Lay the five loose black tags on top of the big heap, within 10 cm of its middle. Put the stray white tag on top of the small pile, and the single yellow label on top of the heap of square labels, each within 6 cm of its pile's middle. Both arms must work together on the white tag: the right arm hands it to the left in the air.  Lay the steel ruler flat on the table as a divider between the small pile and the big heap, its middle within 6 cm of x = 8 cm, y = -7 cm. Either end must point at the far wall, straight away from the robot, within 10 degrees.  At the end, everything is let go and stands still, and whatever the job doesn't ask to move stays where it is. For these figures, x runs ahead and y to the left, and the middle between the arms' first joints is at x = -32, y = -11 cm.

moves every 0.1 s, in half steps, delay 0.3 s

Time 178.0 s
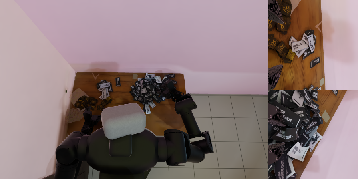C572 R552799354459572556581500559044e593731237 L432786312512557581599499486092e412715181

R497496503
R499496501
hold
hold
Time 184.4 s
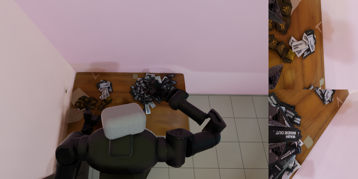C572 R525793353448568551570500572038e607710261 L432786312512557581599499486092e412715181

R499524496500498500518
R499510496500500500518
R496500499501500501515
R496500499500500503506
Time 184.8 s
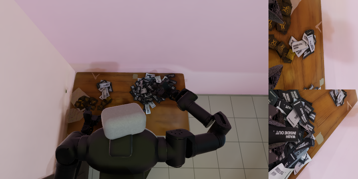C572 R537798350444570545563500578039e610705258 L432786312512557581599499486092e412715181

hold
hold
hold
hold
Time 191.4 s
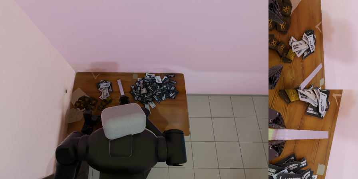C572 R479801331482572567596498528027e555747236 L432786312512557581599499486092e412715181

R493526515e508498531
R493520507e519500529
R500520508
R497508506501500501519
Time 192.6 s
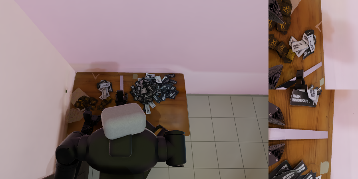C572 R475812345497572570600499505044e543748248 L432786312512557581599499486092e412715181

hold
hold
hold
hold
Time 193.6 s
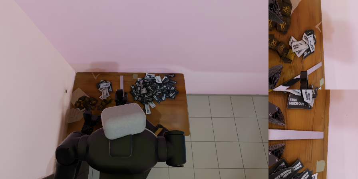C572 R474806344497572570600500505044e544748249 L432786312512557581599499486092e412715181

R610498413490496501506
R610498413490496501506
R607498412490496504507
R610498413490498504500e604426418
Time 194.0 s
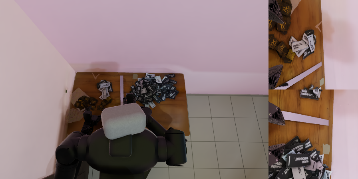C572 R491798332494575566600503506044e563746241 L432786312512557581599499486092e412715181

R607498415490498501500e597414422
R603498414490498501500
R580500433493496501500
R557504450493496501500
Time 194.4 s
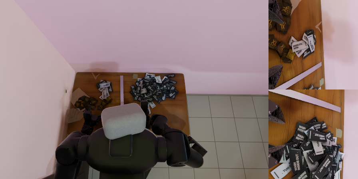C572 R515798313490580560599506509051e588732225 L432786312512557581599499486092e412715181

R529502475
R510502490e502492490
Re493506490
hold
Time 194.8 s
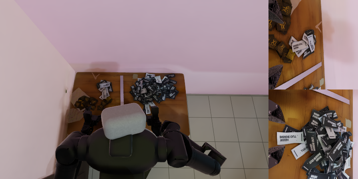C572 R529797302488582556599508510052e602716218 L432786312512557581599499486092e412715181

hold
hold
R501510501508498500500
R503522503518496502500
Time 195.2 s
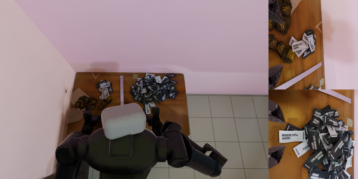C572 R530798301488582555599508510052e602715216 L432786312512557581599499486092e412715181

R504552496518496502500
R504568496521496502500
R503564497511498500500
R500556494
R500534508
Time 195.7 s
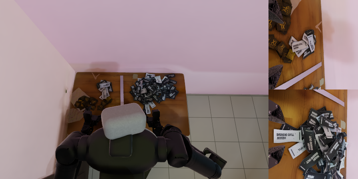C572 R530801303485575565599508514052e601715213 L432786312512557581599499486092e412715181

R500524508
R501514504
R501506501
R501504499500500500478
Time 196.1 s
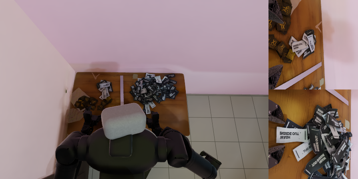C572 R530811304484571568599507515052e597719211 L432786312512557581599499486092e412715181

R501504499500500500478
R500504497499500499483
R501504496497500500492
R501504496497500500492
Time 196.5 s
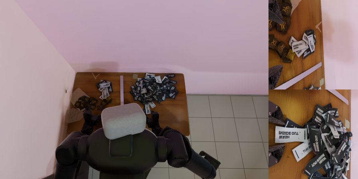C572 R530812305484571569599507515043e596720211 L432786312512557581599499486092e412715181

R501504496499498499492
R501504496
R501504496e496500493
R501504496e494500491
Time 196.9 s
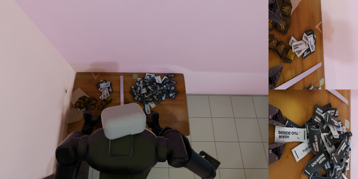C572 R530812305484571569599508515038e596720211 L432786312512557581599499486092e412715181

R501504496
R501504496
R501504496
R501504496
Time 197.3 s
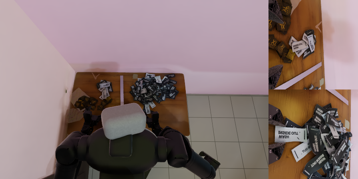C572 R530812305484571569599507515038e596720210 L432786312512557581599499486092e412715181

R501504496
R501504496
R500492494
R502482493
R500482497
R500484508
R498490510
R500490511
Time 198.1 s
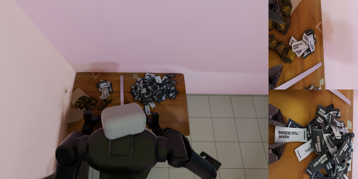C572 R530812303484573567599507516038e596719210 L432786312512557581599499486092e412715181

R500490511
R498492510
R499494504
R497496503
hold
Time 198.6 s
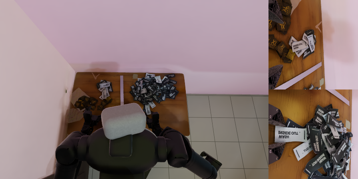C572 R530810303484572567599507516038e597719210 L432786312512557581599499486092e412715181

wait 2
R499474493
R497448486
R485426490503486500490 Le465494509
R472418497506474497490 Le456492512
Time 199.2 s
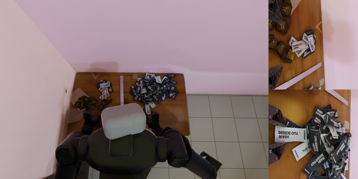C572 R530809303484572568599507515038e597718210 L432786312512557581599499486092e411715181

R460440519514456495490e538470539
R450468535516444493490e526490550
R455490549519440490490 L508500500507504502500
R455492554520440492490 L516498502514510503500e460488511
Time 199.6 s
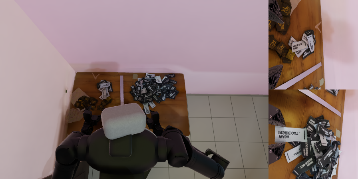C572 R527797302479570568597506524038e604712213 L431785312512557581599499486092e407714182

R457498550517442489490 L530502499520516506495e457492514
R457496553519442490490 L537500501525520509495
R455496554520440492490 L552500502527526513491
R458498555519442490490 L558500508529530519493
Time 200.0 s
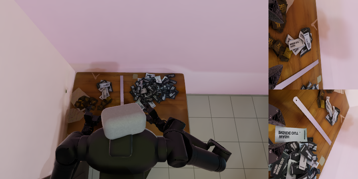C572 R514792311451563560574495567038e608712225 L434784313515550585598502481092e404714183

R454496556519442490490 L565496518525532523489
R452494557520442492490 L566498522519532529492
R454496559520442492490e458544577 L566490531511532531489
R455498557519442490490e448542584 L566492534499532534492
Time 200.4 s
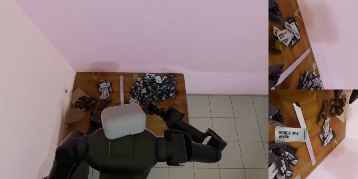C572 R505792318433561544543484589038e607716236 L443783314526536589593517466085e400715186

R454496559517444492490 L563482539492530532490
R455496560517442492490 L562478541485530531493
R458498557517444492490 L553478538483526525492
R461498557517448492490 L546474536484522518495
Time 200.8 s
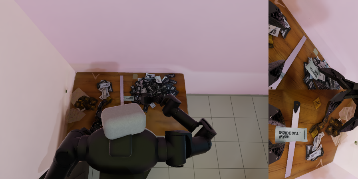C572 R493790328422561516495469595038e597725254 L458785319539542582573541445072e396723196

R468498545514462495490 L534482526487516513495
R477498536510472496490 L525484523491514511500
R493504518504486496490 L514492512496508507500
R500502511 L507492507
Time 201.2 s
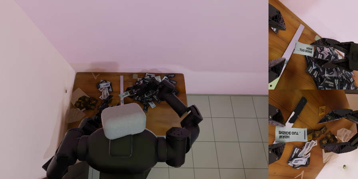C572 R485790336423563494461460583038e584728274 L466784324542559569556543429065e395732209

R504504501
R503504500
R503504500
R503504500
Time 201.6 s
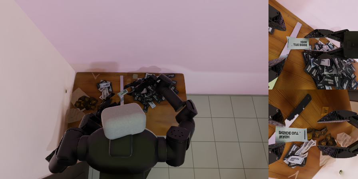C572 R482789341425565487450457575038e576726282 L469782327543564564550542424062e395736219

hold
hold
hold
hold
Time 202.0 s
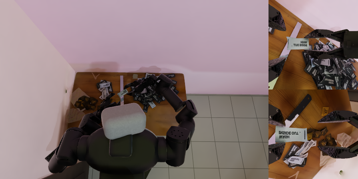C572 R482789340425565487450457575038e576726282 L469782327543564564550542424062e394736219

hold
L508514517500502500500
L514528534499504501500
L516534543497504503500
L518532544499504501500
L518526533
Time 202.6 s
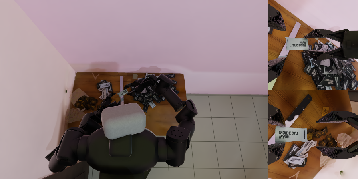C572 R482790341425565487450458575038e576726282 L470784329543564563549542424062e394736221

L512524521
L508514509500500500464
L503506503500500500464
L500502500500500500471
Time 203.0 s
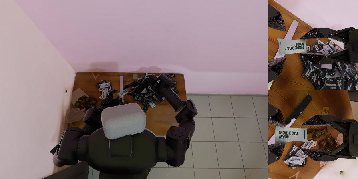C572 R482790341425565487450458575038e576726282 L473789336544565562547542422062e397740228

R501500496 L496498504501500501488
R501500496 L496498504501500501489
R500500497 L496498504501500501489
R500502497 L496500504501500501489
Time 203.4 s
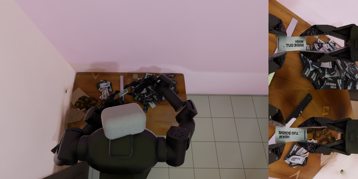C572 R482789341425565488451457576038e576726282 L475791337545565561546542422037e398741229

L496500504
L496500504
L496498504
L496498504
L496500504
L497500503
L497500503
L497498503
R500500497500500500520 L497498503
R500500497500500500520 L497500503
R499500499500500500516 L497500503
R500498503500502500506 L501502499
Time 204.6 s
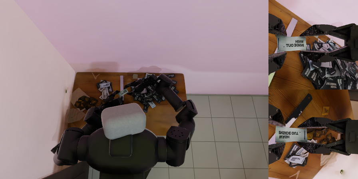C572 R482789341425565488450457576040e576726282 L475791337545565561546542422037e398741229

R520480509 L487506501493492496490
R541462511 L469510505489486491490
R572446514 L440514513483474486490
R590436513 L421518519479464481490
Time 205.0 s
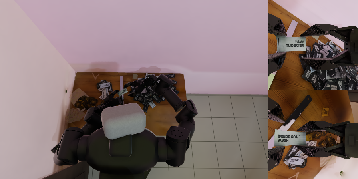C572 R483789340426566487449458575057e578726282 L473790338544565562547542422037e399741229

R607440510 L405520525475458477490
R612444503 L399522525473458476490
R590460501 L395522530473456478490
R564470502e526488481 L399520528475456480490
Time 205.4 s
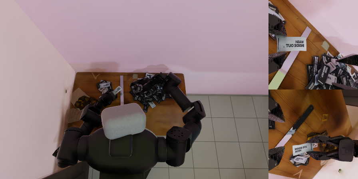C572 R498780341426566487450458576057e587721279 L460793342538569562565527429037e402742227

R527484502e507500490 L430528523483468483490
R507490504 L454540516490480487490
R497494503 L484544504493492493490e498500507
R499494504 L500536500e490498504
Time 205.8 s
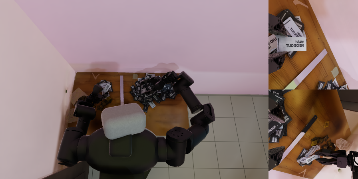C572 R515773340426566487449458576057e595716275 L440798347530575560586506449037e409745229

R499494504 L506520497499502499520
R499496504 L509508494499502499520
R499496504 L510502496500502497516
L510500496500502497506
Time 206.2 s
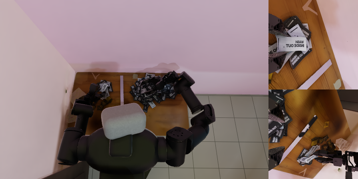C572 R515773340426566487450458576057e595717274 L435805349529576559589501455038e410745231

L510502496
L510502496
L507502496
L506502497
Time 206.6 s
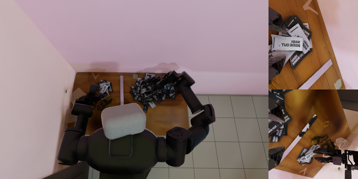C572 R515772340426566487450458576057e595716274 L435805349529575559589501455055e410745231

hold
hold
hold
hold
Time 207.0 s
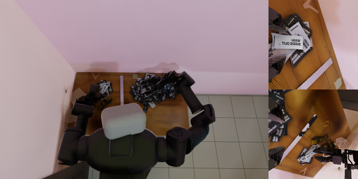C572 R515772340426566488450458576057e595716274 L436806348530575559589500455055e410745231

L501476496
L502452490
L512454449503508500500
L520472408503516500500
L524496376499518501500e458454393
L523500374499518501500e459442392
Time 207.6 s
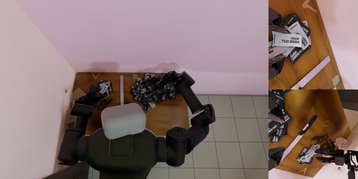C572 R515772341426566488450458576057e595716274 L437802347530576558589499454055e409745230

L523504372500520500500
L525504370500520500500
L523506374499518501500
L523504383499518501500
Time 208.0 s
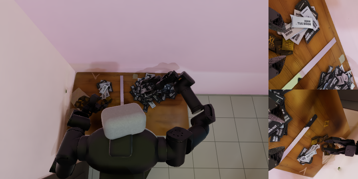C572 R515772341426566488450458576057e595716274 L443798324539574555582500443055e402735210

L515504410499512501500
L509504435499508501500
L503502469
L499502490
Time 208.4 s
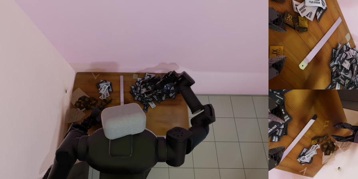C572 R515772341426566488450458576057e595716274 L448798301545574550574500433055e398721193

hold
L497498503
hold
hold
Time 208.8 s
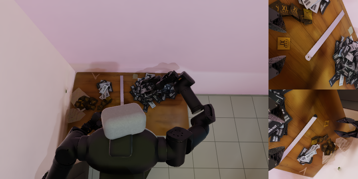C572 R515772341426566488450458576057e595716274 L449798295547574548572500431055e397716189

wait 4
L503524506
L505548514
L511564514499502499500
L514566517
L511552511
L510534507
L506516503
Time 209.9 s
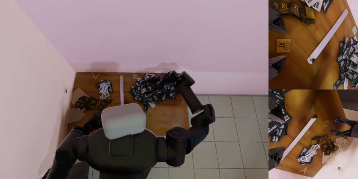C572 R515772341425566488450458576057e595716274 L450806297547574548572500430055e397720192

L504506501
L501504496499502501473
L501504496499502501473
L499506496499500501478
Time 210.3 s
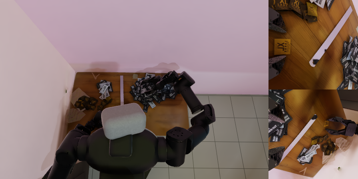C572 R515772341425566488450458576057e595716274 L451813299547574548572500430055e399724196

L496508496499498501491
L496508496499500501492
L496508493497500500492
L496508493
